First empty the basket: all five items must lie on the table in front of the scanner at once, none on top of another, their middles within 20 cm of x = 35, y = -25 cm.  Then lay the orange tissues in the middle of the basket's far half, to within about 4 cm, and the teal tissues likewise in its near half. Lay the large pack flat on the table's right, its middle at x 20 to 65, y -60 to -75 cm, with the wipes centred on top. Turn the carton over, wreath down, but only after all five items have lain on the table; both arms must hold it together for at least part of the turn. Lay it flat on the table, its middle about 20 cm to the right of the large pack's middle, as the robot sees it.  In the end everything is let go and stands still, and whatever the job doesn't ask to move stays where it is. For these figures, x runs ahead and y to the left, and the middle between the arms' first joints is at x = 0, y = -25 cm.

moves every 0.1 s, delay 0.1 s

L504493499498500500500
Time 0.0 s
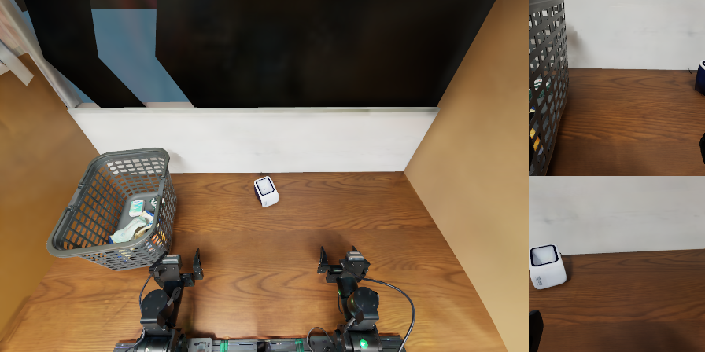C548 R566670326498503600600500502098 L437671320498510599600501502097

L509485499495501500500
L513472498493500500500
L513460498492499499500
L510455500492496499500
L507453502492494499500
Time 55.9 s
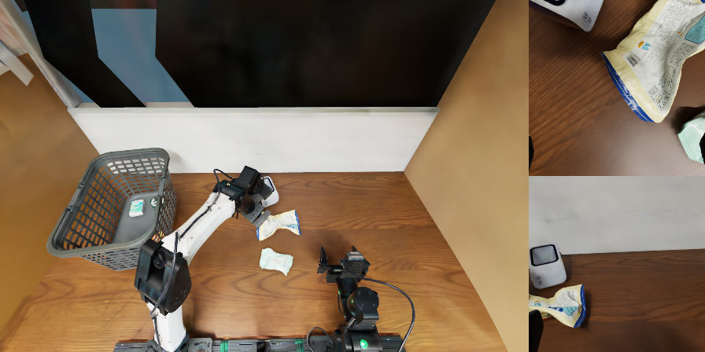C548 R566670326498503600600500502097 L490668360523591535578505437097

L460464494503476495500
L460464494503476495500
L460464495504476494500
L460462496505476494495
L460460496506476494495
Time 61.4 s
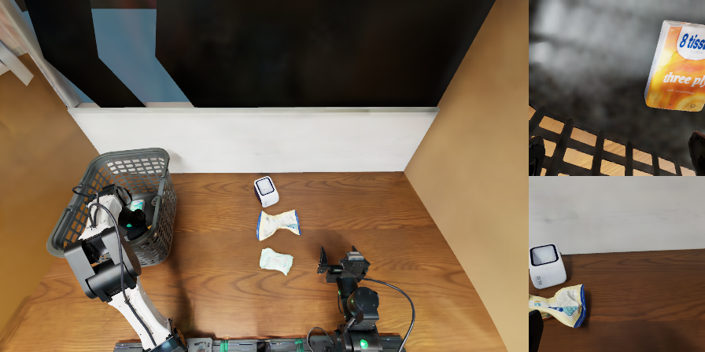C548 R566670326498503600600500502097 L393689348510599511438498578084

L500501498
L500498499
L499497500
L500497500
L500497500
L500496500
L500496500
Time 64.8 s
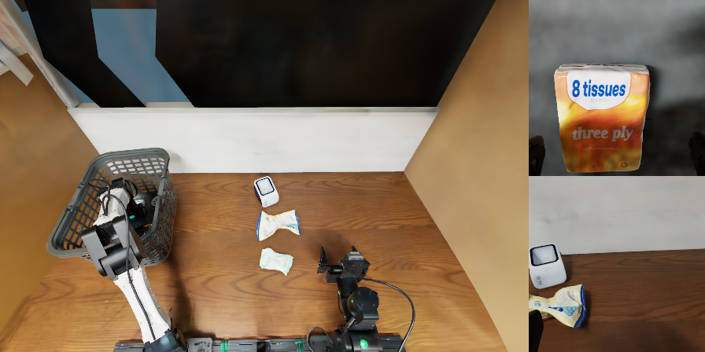C548 R566670326498503600600500502097 L379700361490599504450492586084

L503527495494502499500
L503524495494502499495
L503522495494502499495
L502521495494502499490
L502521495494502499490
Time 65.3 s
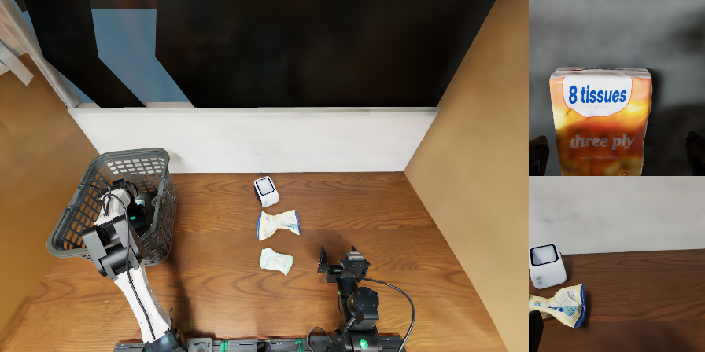C548 R566670326498503600600500502097 L379702360490599504450492586075

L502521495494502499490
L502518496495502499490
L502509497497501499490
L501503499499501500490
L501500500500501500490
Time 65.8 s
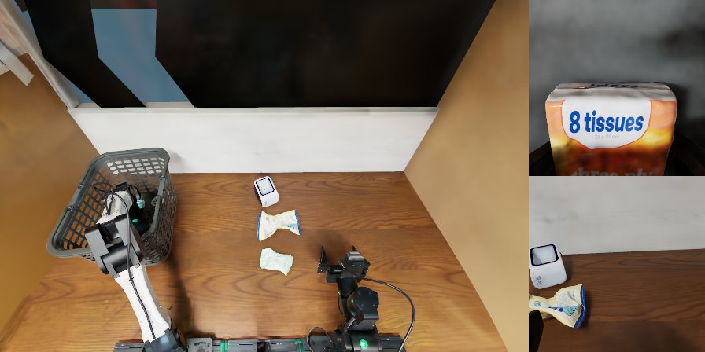C548 R566670326498503600600500502097 L379707359492600499451497587056

L501500500500501500490
L501500500500500500490
L501500500500500500490
L501500500500500500495
L501500500500500500495
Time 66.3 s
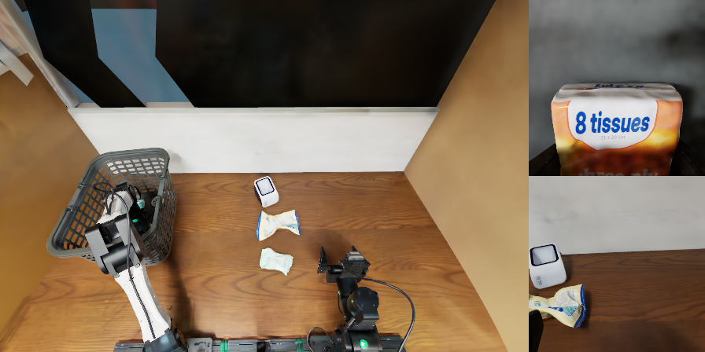C548 R566670326498503600600500502097 L379707359491600499451497587051

L501500500500500500495
L501500500500500500505
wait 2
L501491500
L501483500
L502469501
L503456501503501501500
L501446506508502504500
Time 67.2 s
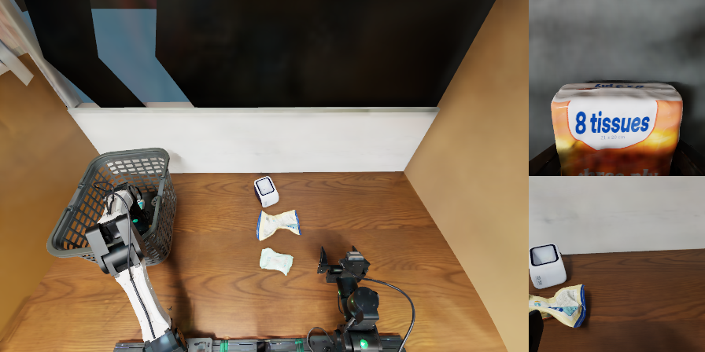C548 R566670326498503600600500502097 L381705357494600494452503588051

L503438504510503506500
L504432502511504507500
L506433498511505506500
L508439493509505506500
L509445490508506505500
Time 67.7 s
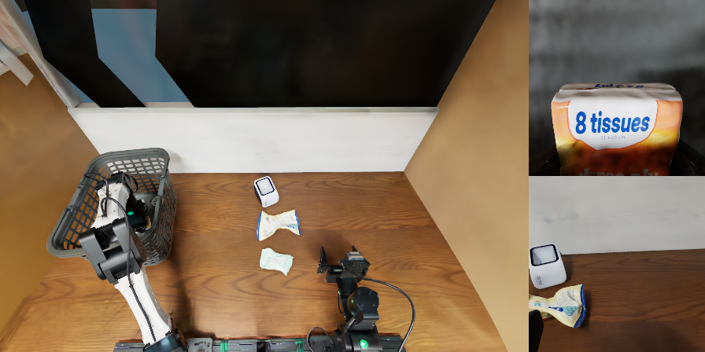C548 R566670326498503600600500502097 L384686356488599504457492590052

L510447489507506505500
L510446488508506505500
L510446487509506506500
L511445487509507506500
L512446486509507506500
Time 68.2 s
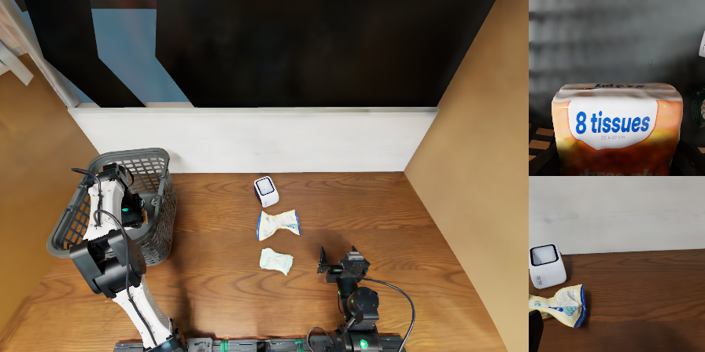C548 R566670326498503600600500502097 L390669352484598512465483592052

L513447486509507506500
L514448485509507506500
L514449484509507506500
L515450484509507506500
L516450484510507506500
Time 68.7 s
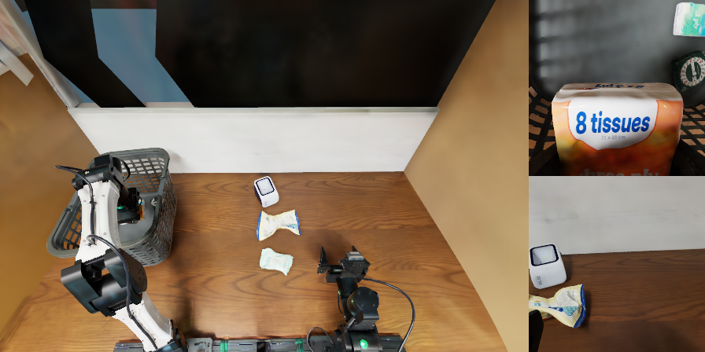C548 R566670326498503600600500502097 L396653347480595522474473593052

L518450484510507506500
L520449484511507507500
L524452484511507507500
L527453484512507507500
L531461481510506506500
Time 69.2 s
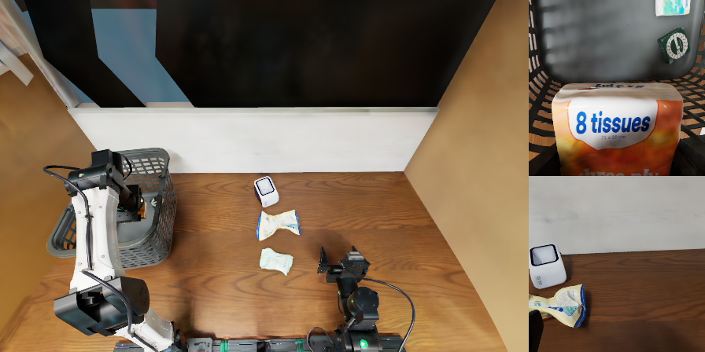C548 R566670326498503600600500502097 L406639342478592533486463592052

L533469480509506505500
L534480479506505504500
L534487479504504503500
L534492480503503502500
L534496480503502502500
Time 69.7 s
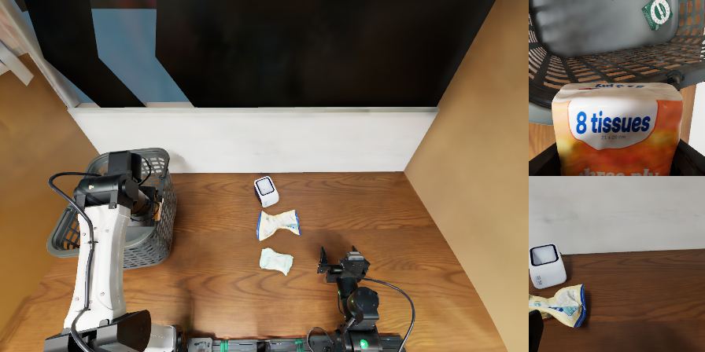C548 R566670326498503600600500502097 L423634336479589541501458591052

L533499480502501502500
L531501481502500501500
L529506482501500501500
L527510483500500500500
L525514485498500500500
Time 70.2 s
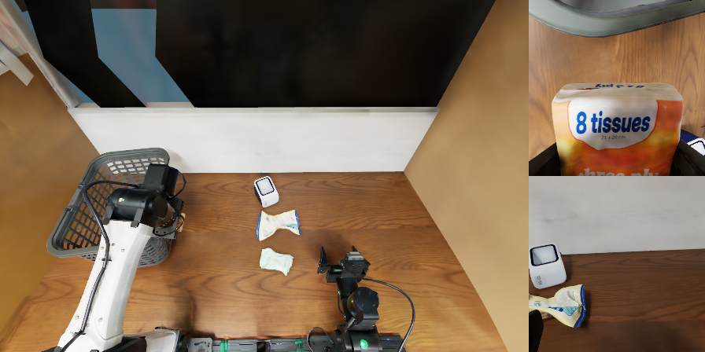C548 R566670326498503600600500502097 L440639330482590540511461592052

L523516488498500499500
L522520490497500499500
L521522491498500498500
L520523492497500498500
L519524492497500498500
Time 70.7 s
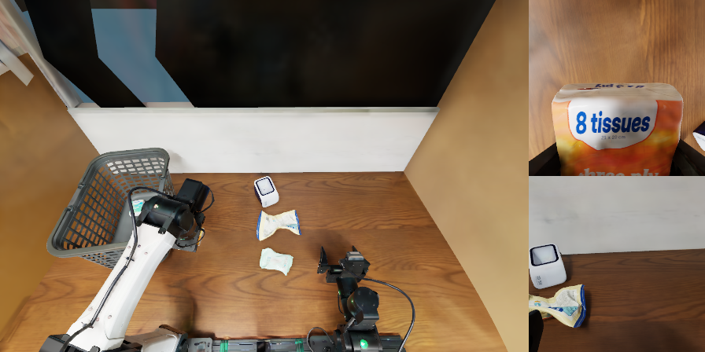C548 R566670326498503600600500502097 L451652326484593532517471594052

L520525494496501497500
L520527494495501497500
L521529494494501496500
L522532494493502496500
L522533494493502496500
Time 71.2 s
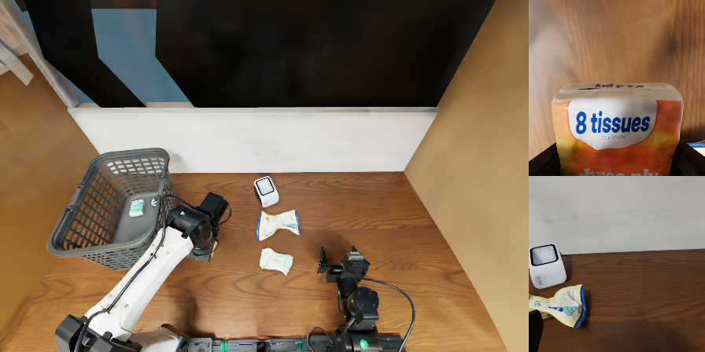C548 R566670326498503600600500502097 L459665323486596524522479595052

L522533494493502496500
L521533494493502496500
L521533494492502496500
L520534494492502496500
L520534494493502496500
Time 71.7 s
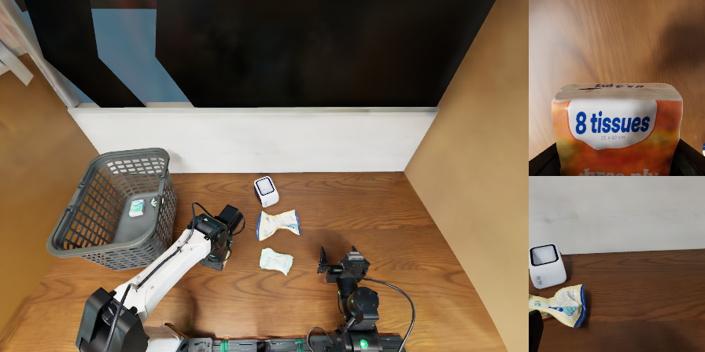C548 R566670326498503600600500502097 L467681321489598515528488595052

L519535494493501496500
L518535495493501496500
L515536495494500497500
L513536495495500497500
L509523497496499498500
